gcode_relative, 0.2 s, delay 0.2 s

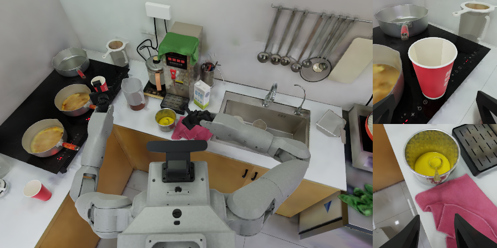R 567 -27 425, 47 48 -74, 72 -70 0, 37. L 771 476 464, 87 36 -34, 38 -93 0, 90. Camera -164 -28 1492, 55 0 -83, -2 -100 -1

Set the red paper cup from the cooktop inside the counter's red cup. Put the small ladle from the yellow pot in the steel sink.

T1 G91 G1 X2.6 Y-0.7 Z3.6 A0.2 B-0.6 C-0.2 S37.5
T2 G91 G1 X0.0 Y0.0 Z0.0 A0.0 B0.0 C0.0 S90.0
